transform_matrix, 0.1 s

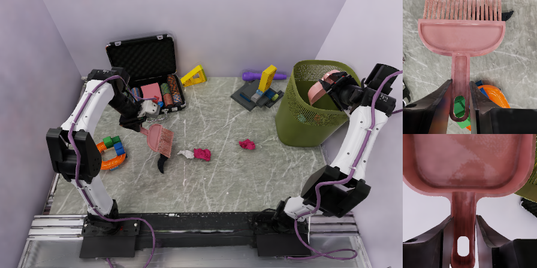R 383 -426 368, 81 1 -59, -42 72 -56, 26. L 321 212 180, -6 -49 -87, -100 10 1, 21. Camera -180 9 947, 52 -3 -85, -2 -100 3
right matrix: -0.415 -0.415 0.810 0.383 -0.694 0.720 0.014 -0.426 -0.588 -0.556 -0.587 0.368; gripper: 0.026
left matrix: -0.078 -0.995 -0.057 0.321 -0.867 0.096 -0.489 0.212 0.493 0.012 -0.870 0.180; gripper: 0.021

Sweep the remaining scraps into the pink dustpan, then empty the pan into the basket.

right matrix: -0.405 -0.437 0.803 0.383 -0.716 0.698 0.019 -0.426 -0.569 -0.567 -0.595 0.364; gripper: 0.000
left matrix: -0.077 -0.995 -0.058 0.321 -0.867 0.096 -0.489 0.212 0.493 0.012 -0.870 0.180; gripper: 0.000
